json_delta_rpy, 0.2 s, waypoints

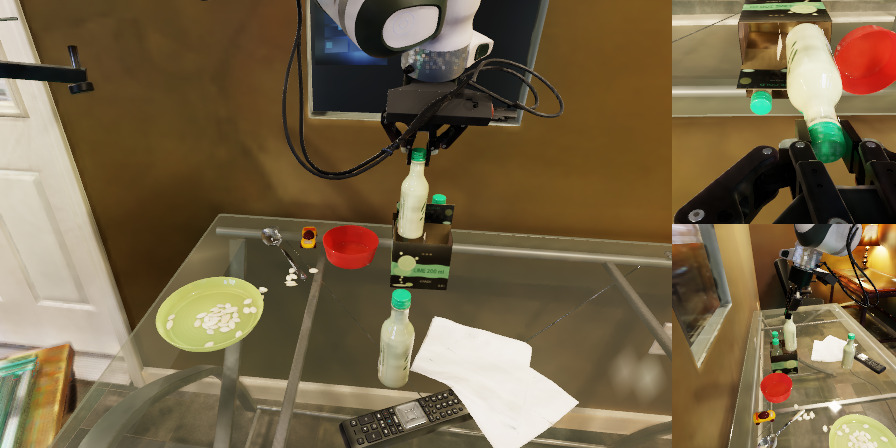R 736 196 270, 17 29 -94, -87 50 0, 27. Camera 342 -384 546, 33 79 -51, 92 -38 0

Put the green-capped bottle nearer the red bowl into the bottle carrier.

{"arm": {"position": {"x": 3.5, "y": 6.2, "z": -0.7}, "rotation": {"roll": 0.0, "pitch": -0.1, "yaw": 0.1}, "grip": 0.00}}
